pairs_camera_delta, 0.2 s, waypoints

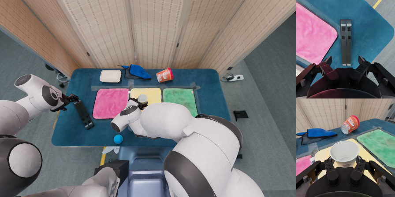R -43 19 844, 40 -42 81, 87 45 -20, 64. L -542 51 772, 1 41 91, -80 55 -23, 85. Camera 875, -1 -41 -91

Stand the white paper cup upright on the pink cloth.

R: position x=-42 y=-3 z=+9 rotation rx=+1.5 ry=-0.4 rz=-4.5 grip=-1 | L: position x=+0 y=+0 z=+0
